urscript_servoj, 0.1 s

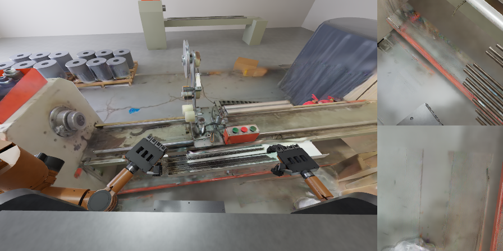R joints 70 -55 37 79 -93 -75 -47, 433 -523 105, 0 -1 -100, -87 50 0, 98, tips -95 -62 159, -138 -164 147, -115 -186 147, -38 -91 42, -19 -109 34. L joints -89 -74 -24 97 -90 59 -89, 416 165 186, 10 1 -99, 99 6 10, 31, tips -96 79 144, -90 108 147, -66 125 145, -37 90 43, -18 109 35. Torso joints 571. Base. Head 0 50. Camera 97 1 853, 65 1 -76, 1 -100 0
servoj([1.2228, -0.9631, 0.6384, 1.3783, -1.6172, -1.3101, -0.8218]) # right
rq_move(88) # right
set_thumb([-0.095, -0.062, 0.159]) # right
set_index([-0.138, -0.164, 0.147]) # right
set_middle([-0.115, -0.186, 0.147]) # right
set_ring([-0.038, -0.091, 0.042]) # right
set_little([-0.019, -0.109, 0.034]) # right
servoj([-1.5518, -1.2894, -0.4231, 1.6911, -1.5657, 1.0316, -1.5458]) # left
rq_move(202) # left
set_thumb([-0.096, 0.079, 0.144]) # left
set_index([-0.090, 0.108, 0.147]) # left
set_middle([-0.066, 0.125, 0.145]) # left
set_ring([-0.037, 0.090, 0.043]) # left
set_little([-0.018, 0.109, 0.035]) # left
set_torso([0.571])
set_base([0.000, 0.000, 0.0000])
set_head([0.0004, 0.8718])

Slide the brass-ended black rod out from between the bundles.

servoj([1.2454, -1.0153, 0.6261, 1.3977, -1.6132, -1.3094, -0.8964]) # right
rq_move(89) # right
set_thumb([-0.095, -0.061, 0.159]) # right
set_middle([-0.115, -0.187, 0.147]) # right
servoj([-1.5485, -1.2604, -0.4293, 1.7081, -1.5993, 1.0186, -1.5599]) # left
rq_move(204) # left
set_middle([-0.067, 0.125, 0.146]) # left
set_ring([-0.037, 0.091, 0.043]) # left
set_base([0.000, 0.000, 0.0005])
set_head([0.0000, 0.8699])
